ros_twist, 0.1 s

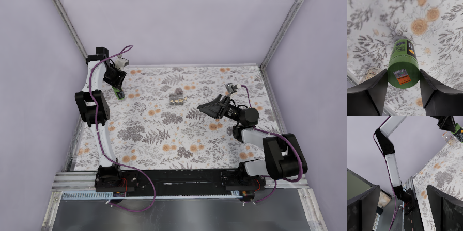R 242 -94 282, 33 91 26, 64 -2 -76, 76. L 494 345 128, 35 -20 -92, -56 -83 -3, 49. Camera -196 25 966, 51 0 -86, -1 -100 -1

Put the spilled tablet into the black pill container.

right_twist: {linear: {x: 0.000, y: 0.000, z: 0.000}, angular: {x: 0.00, y: 0.00, z: 0.00}}
right_gripper: {position: 0.076}
left_twist: {linear: {x: 0.000, y: -0.001, z: 0.010}, angular: {x: 0.01, y: -0.03, z: 0.00}}
left_gripper: {position: 0.006}
